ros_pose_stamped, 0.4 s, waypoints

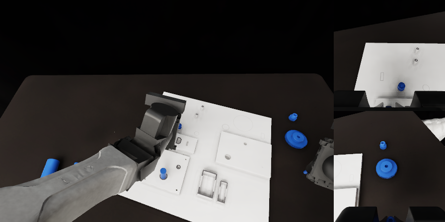R 352 -397 68, 65 -27 -71, -39 -92 0, 9. L 478 -37 38, 78 -26 -57, -31 -95 0, 20. Camera 175 -36 559, 59 0 -80, 0 -100 -1
right_pose: {position: {x: 0.3516, y: -0.3975, z: 0.0676}, orientation: {x: 0.907, y: -0.183, z: 0.372, w: 0.074}}
right_gripper: {position: 0.0094}
left_pose: {position: {x: 0.4776, y: -0.0367, z: 0.0376}, orientation: {x: 0.873, y: -0.140, z: 0.460, w: 0.076}}
left_gripper: {position: 0.0204}

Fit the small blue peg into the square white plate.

right_pose: {position: {x: 0.3557, y: -0.3617, z: 0.1406}, orientation: {x: 0.928, y: -0.096, z: 0.355, w: 0.053}}
right_gripper: {position: 0.0000}
left_pose: {position: {x: 0.4554, y: -0.0025, z: 0.1133}, orientation: {x: 0.868, y: -0.137, z: 0.470, w: 0.081}}
left_gripper: {position: 0.0345}
